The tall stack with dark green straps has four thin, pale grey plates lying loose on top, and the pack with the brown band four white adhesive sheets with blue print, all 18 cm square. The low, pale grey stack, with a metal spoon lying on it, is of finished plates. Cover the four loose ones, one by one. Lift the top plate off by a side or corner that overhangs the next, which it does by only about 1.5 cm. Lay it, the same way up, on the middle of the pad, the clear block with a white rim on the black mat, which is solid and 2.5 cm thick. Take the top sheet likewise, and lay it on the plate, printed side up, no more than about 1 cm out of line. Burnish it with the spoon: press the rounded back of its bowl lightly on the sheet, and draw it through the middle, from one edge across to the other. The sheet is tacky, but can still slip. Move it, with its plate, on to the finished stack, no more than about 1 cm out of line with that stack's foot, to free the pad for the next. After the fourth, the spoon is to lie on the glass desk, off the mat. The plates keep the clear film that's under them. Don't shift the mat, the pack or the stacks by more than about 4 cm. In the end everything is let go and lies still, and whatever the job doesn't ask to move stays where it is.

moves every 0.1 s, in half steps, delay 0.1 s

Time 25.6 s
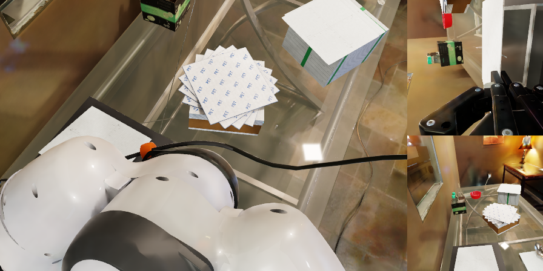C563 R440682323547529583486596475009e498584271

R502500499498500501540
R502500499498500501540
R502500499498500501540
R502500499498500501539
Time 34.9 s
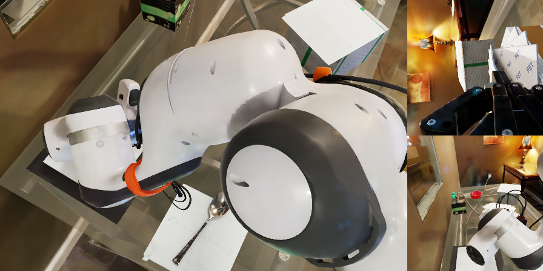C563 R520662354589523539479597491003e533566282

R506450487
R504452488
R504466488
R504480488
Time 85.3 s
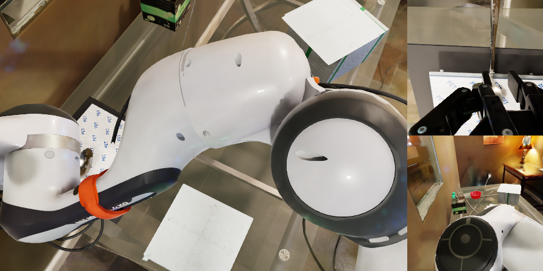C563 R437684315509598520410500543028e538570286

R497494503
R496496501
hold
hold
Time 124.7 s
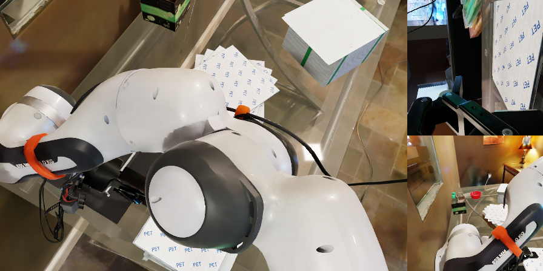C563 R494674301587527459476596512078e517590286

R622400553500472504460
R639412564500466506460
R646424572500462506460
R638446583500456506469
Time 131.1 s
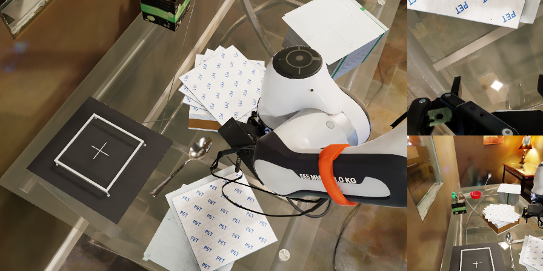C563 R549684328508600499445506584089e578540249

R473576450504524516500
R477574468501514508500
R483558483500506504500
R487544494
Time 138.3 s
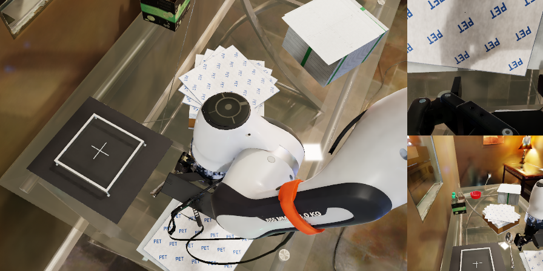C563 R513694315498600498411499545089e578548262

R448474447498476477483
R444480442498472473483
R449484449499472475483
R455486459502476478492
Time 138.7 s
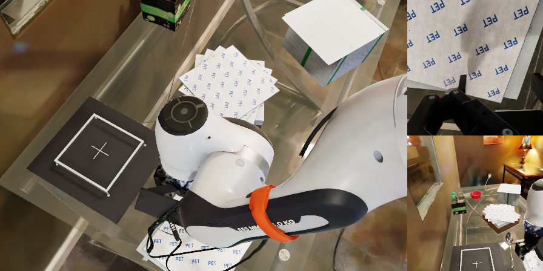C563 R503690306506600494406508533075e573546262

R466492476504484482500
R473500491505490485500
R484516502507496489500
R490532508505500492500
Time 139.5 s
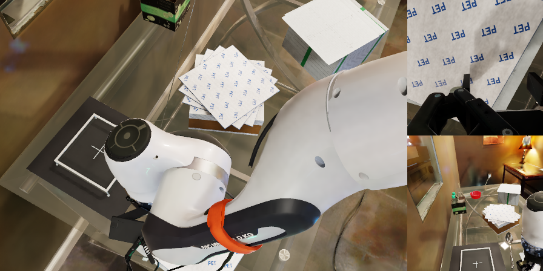C563 R496693298516598493404517521070e564547266

R497514516508504497500
R497510516508504497500
R497508516508502497500
R497508516508502497500
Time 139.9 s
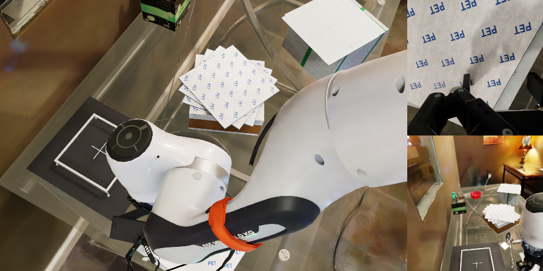C563 R496694298516598493404517521070e564548268

R497508516508502497500
R498506511506502498500
R496504508
R500502504
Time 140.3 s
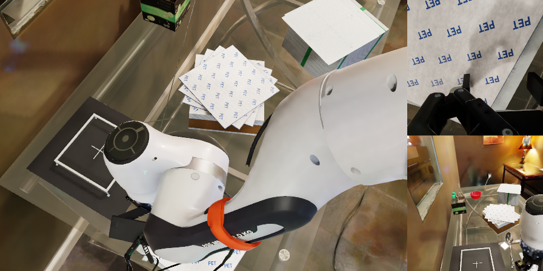C563 R496695300517598495404518522070e563548268

hold
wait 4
R499502498
R499508498
R500512500
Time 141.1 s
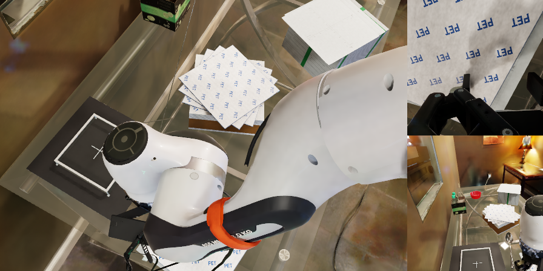C563 R496695300517598496404518523070e563549268

R499514498
R499512498
R499510498
R499508498
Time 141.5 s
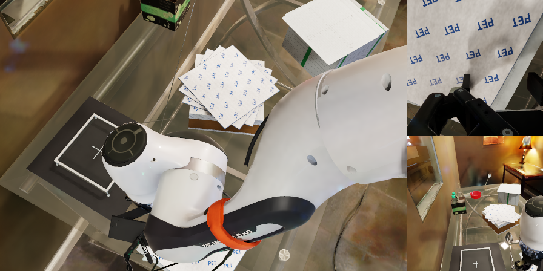C563 R496695300518598496404518523070e563549269

R499506498
R499504498
R499500498
R497498499499500503495
R497496499499500503495
R497492499499502503492
R495492498
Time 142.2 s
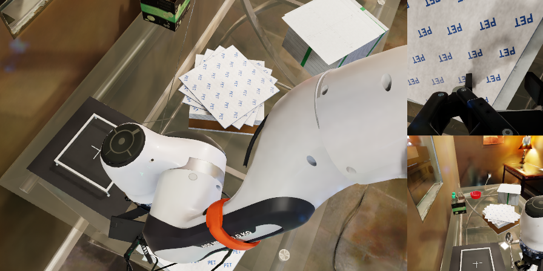C563 R496695300519598497404519522065e563548268

R495492498498502505492
R494482496498502505495
R494484496498502505492
R496486495
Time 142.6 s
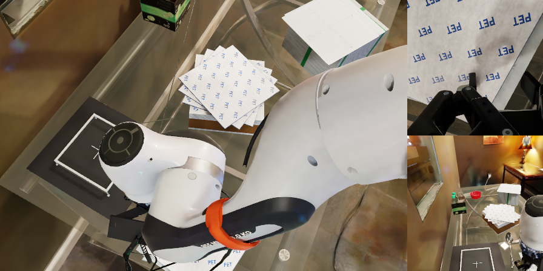C563 R496694301518598497404519522056e563548268

R498488494497502503492
R497490492497502503495
R497490492497502503492
R499490492
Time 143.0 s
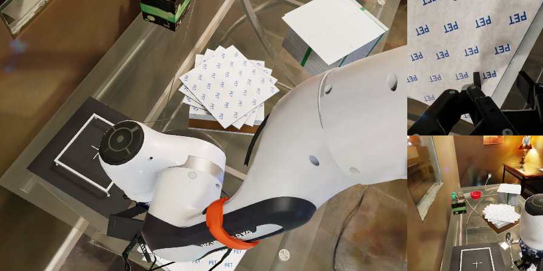C563 R496694301518598497404518523047e563548268

R500492494
R502494495
R505498496
R505502496
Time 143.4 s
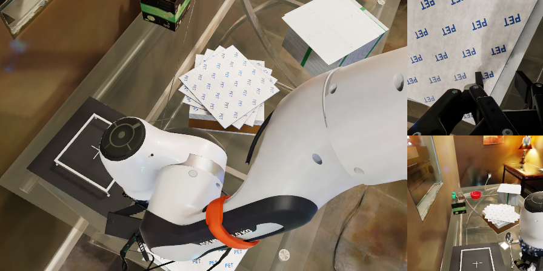C563 R495693300517598496405517524044e564548268

hold
R503504501
R501506502
R501508504
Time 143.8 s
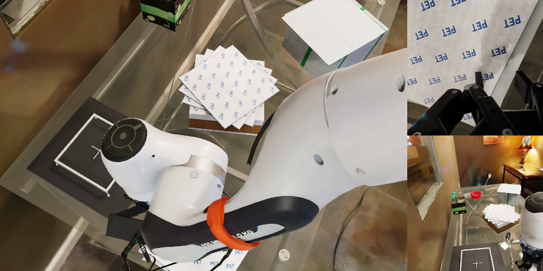C563 R495693300517598495404517524044e564548267

R500500500500500500500
hold
hold
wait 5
R503500501502500499522
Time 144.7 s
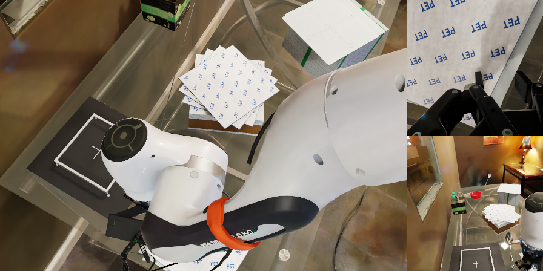C563 R495693299516598495404517524044e564548267

R506500500500500500522
R510504498500500500520
R516508496500500500511
R514508497
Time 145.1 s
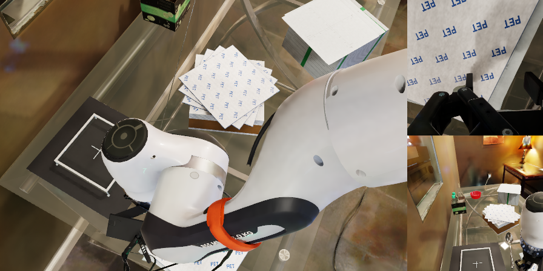C563 R496693299517598495404517524066e564547267

R511510500
R507510502
R503508503
R503508503
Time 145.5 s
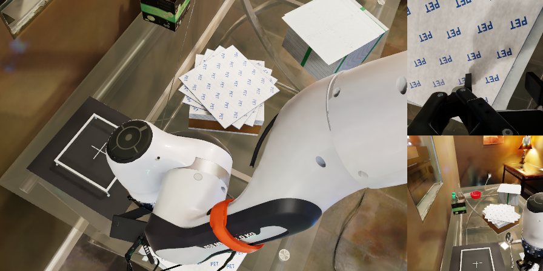C563 R497694299517598494405517524066e564547267

R501508502
R501508502
R501506502
R500506504
R500506504
R499506503
R496504500
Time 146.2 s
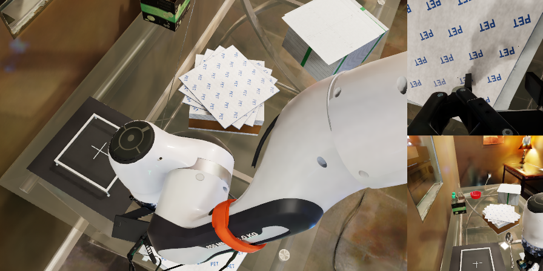C563 R498694299517598495404517524066e564547267

R495504498
R495502498
R496502500
hold
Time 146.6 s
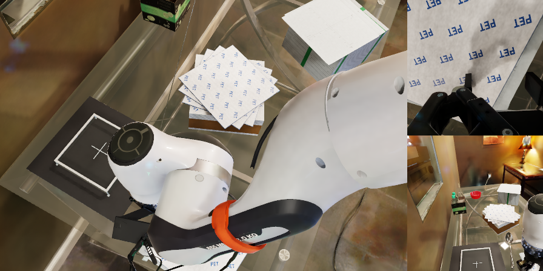C563 R498695299517598495404517523066e564548267

hold
hold
hold
R498504501
hold
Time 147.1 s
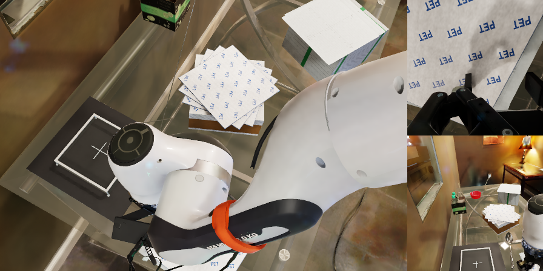C563 R497695299517598495404517523066e564548267

hold
hold
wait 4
R499514503
R498516501
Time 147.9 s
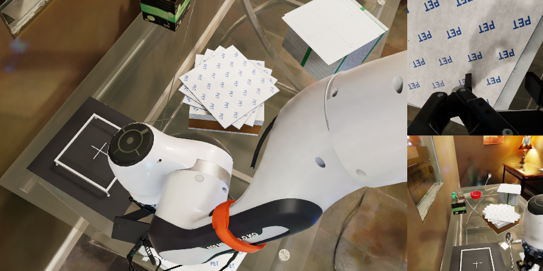C563 R497695299517598495404517524066e564548268

R500512500
R500506500
R500500500
R500496500
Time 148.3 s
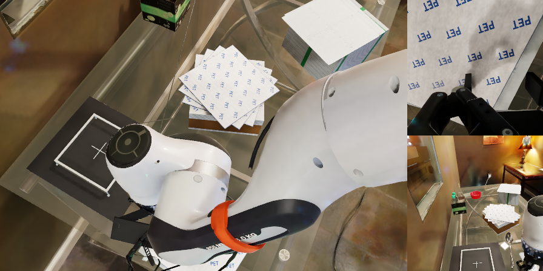C563 R497695299517598496405518524066e564548268

R500492500
R500488500
R500486500
R499488498
R499490496498500501494
R497494497498500501494
R497496497498500501491
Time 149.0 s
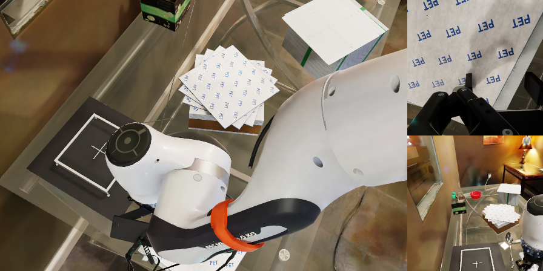C563 R497695300517598496405518524063e564548268

R494498496
R492498496496500501492
R492498496496500501493
R492498495496500501491
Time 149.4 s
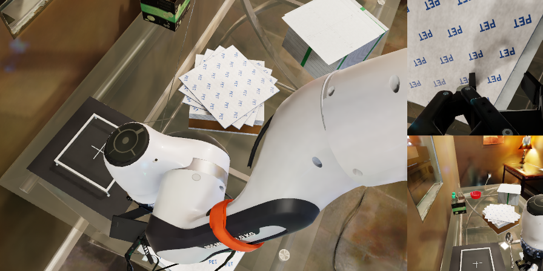C563 R497694300518598497405518524057e564548268

R492498495496500501491
R492496495496500501489
R492494495
R492492495496502501490
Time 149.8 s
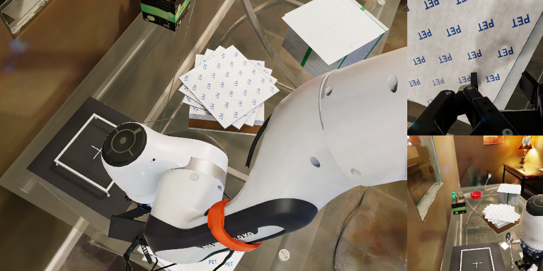C563 R496694300518598497404518523053e563548268

R495494493494502502494
R500498489494502502500
R501498487494502502500
R501498487494502502500
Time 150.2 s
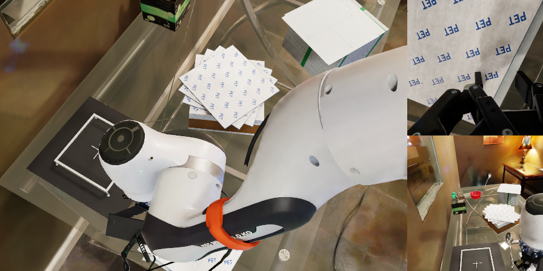C563 R495694301517598498404517523045e563548268

R501500487494502502500
R502500489
R500500489
R501500491
R501500491
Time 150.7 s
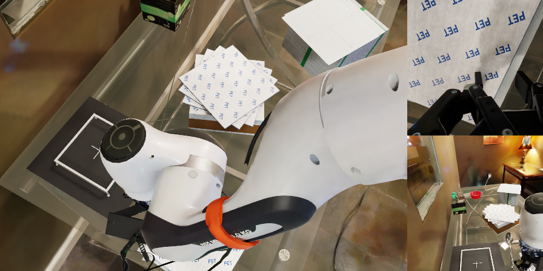C563 R495694301517598496405517525045e563548268

R500500500500500500500
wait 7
R500500500
R501504497
R501508497
R503512497
R503516497
R502520495
R504522494
R504524494
R504524494
R504524494
R502522495
R502520495499500498500
R500518496499500496495
R499518496498500494495
R497514497497500492492
R499514496497502491500
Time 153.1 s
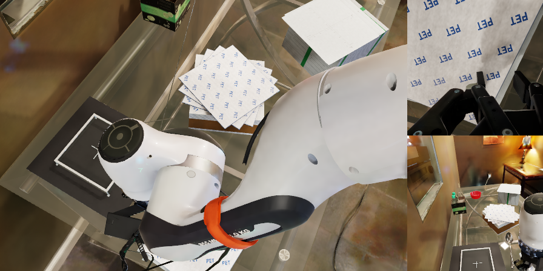C563 R495693301518598497405518524040e563548268

R496514495496502489493
R498516494496504489495
R496514495496504489492
R498518494496504489495
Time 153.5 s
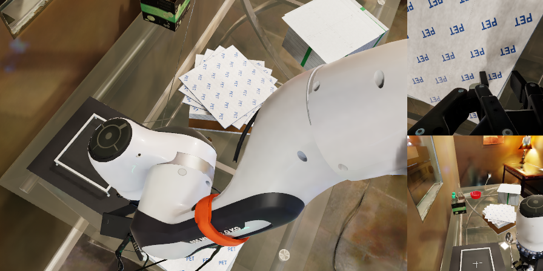C563 R494693301521598496405521523033e561549269

R498518494494504489492
R498518494494506489495
R496518495494506489493
R498520494494504489495
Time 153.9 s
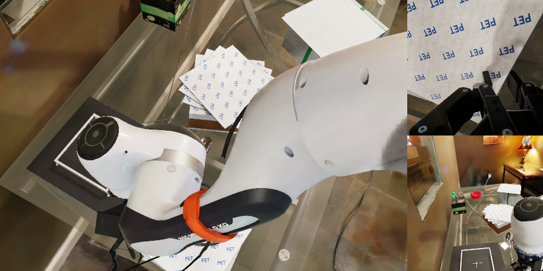C563 R493693301525597496406526523026e559550271

R498520494495504491495
R498520494495504493500
R500520494496504495500
R500520494496504495500
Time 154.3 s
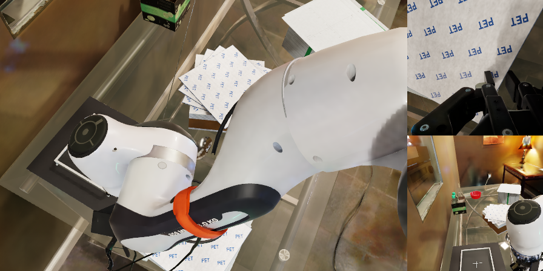C563 R493693302529596495407529523021e557551272

R500522494497504497500
R500522494497506497500
R502522493497506497500
R502522493497506499500
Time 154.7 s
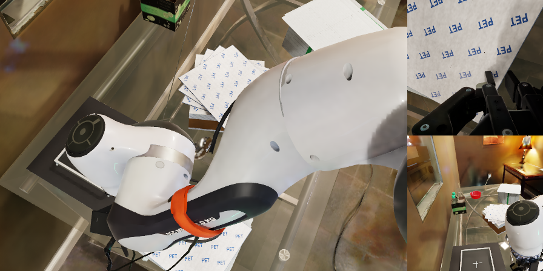C563 R492693302529595494407530523020e557551272

R502522493
R502522493
R500500500500500500500
hold
R500498500
R500496500
R502494499
R502492499
R502492499
R502494499
R502494499
R502494499
R502494499
R503494501
R503494501
R503496503
R503496503
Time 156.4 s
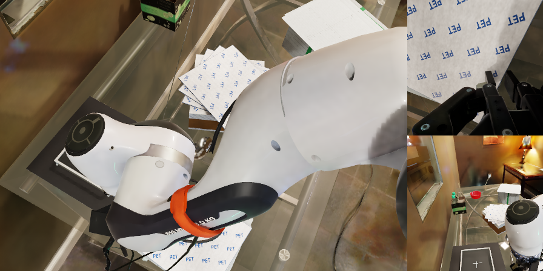C563 R492692301529596494407529523020e557551272

R504496505
R503496503
R503496503
R503496503
R503496503
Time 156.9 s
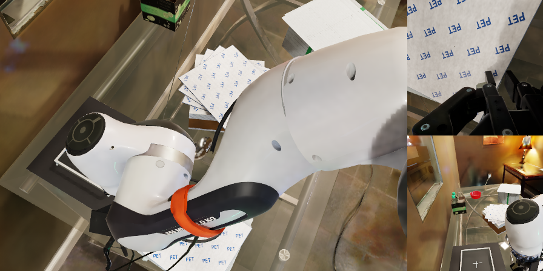C563 R492692301529596494407529523020e558551272

R503496503
R503498503
hold
hold
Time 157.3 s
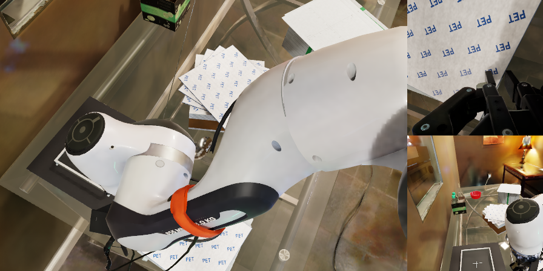C563 R492692302529596494407529523020e557551272

hold
hold
R501494497500500500510
R499488498500500500510
R504482500500500500540
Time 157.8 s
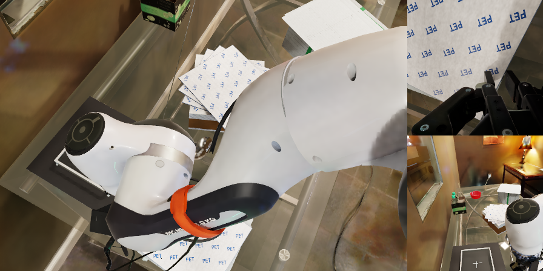C563 R493692302529595494407530523026e557550271

R509476501501500502540
R527482503503500508540
R544488505504500516540
R557502504506500528540
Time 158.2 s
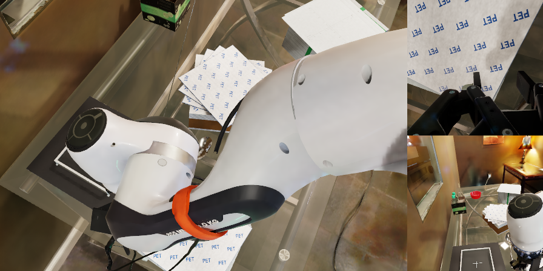C563 R494689302528596494407529523052e560548268

R565512502508500538532
R564518500510500539524
R559520497511498536515
R544520497509498529506
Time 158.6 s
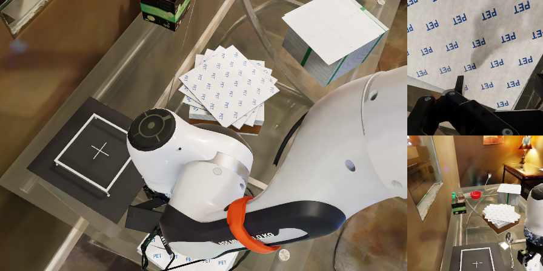C563 R505690302513599496404513524086e569544261

R529518498508498523500
R510514503508498516500
R498514507507498512500
R491508510505498509500
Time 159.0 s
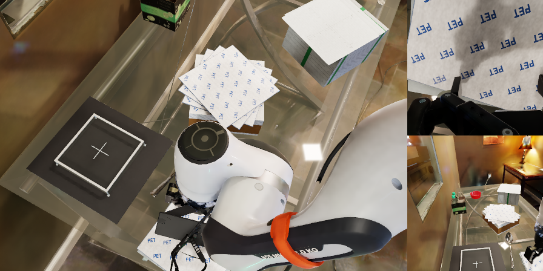C563 R511694301504600497403504525089e575543257

R487504511505498507500
R485502510505498507500
R483502511505498507500
R483502511505498507500
R483502511505498507500
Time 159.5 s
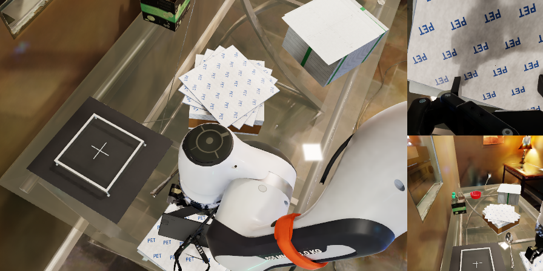C563 R512694301503600498403504525089e575544258

R486502507504498505500
R489502504
R491502503
R494502502
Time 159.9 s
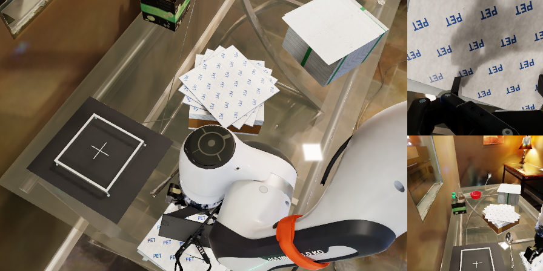C563 R511694302501600500403501522089e575544258

R494500502
R496500501
hold
hold
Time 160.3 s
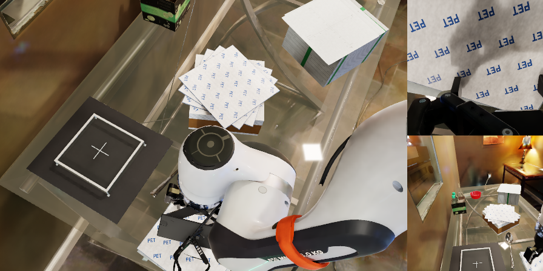C563 R510694302501600500403501523089e575544258

hold
hold
hold
hold
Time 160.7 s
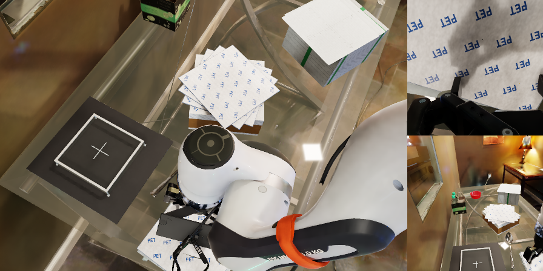C563 R510694302500600500403500523089e575544258

hold
hold
R503504501
R503504501
R502504499
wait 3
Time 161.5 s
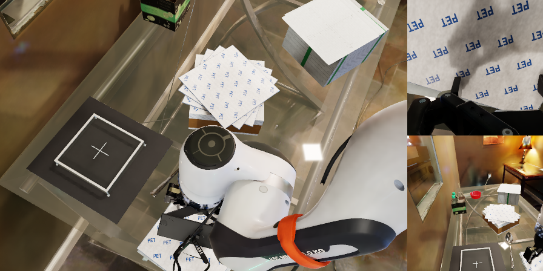C563 R510695302500600500403500523089e575544259

hold
hold
R500526500
R502528499
R499526498
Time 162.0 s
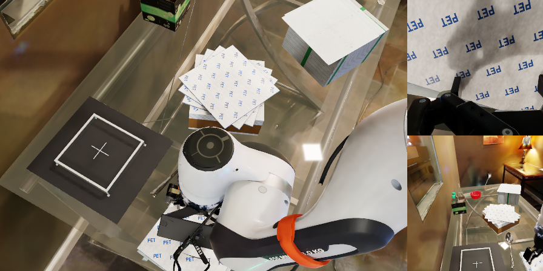C563 R510695302501600501403501523089e575545259

R502524495e504516522
R502522493
R505526492e505516519
R505524490
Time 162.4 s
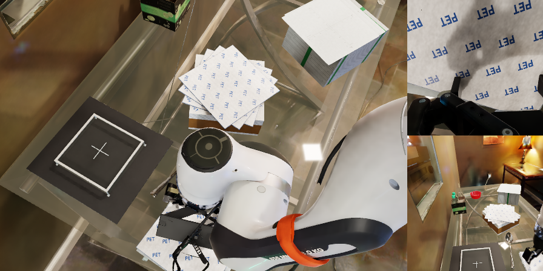C563 R510696303501600502403500523090e575545260

R508516486
R510510486494502502500
R510510486494500500500e510504503
R510508488494496500500
R510506488494494500500
R511506490494490500500
R512506491494486500500
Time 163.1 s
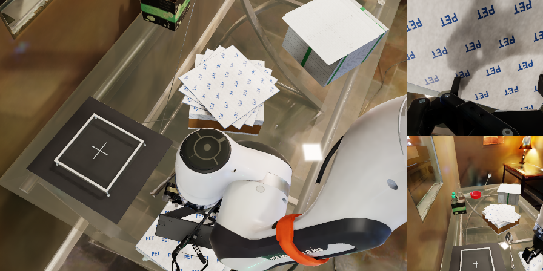C563 R509696304501600503402500522090e574545260

R512506491494484500500
R514508491494484500500
R514510491494484500500
R514512491494486500500
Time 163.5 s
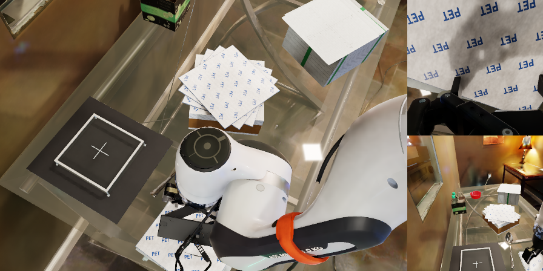C563 R509696304501600503401500517090e575545260

R514512491494486500500
R514512491494488500500
R515512490494490500500
R515510488494492500500
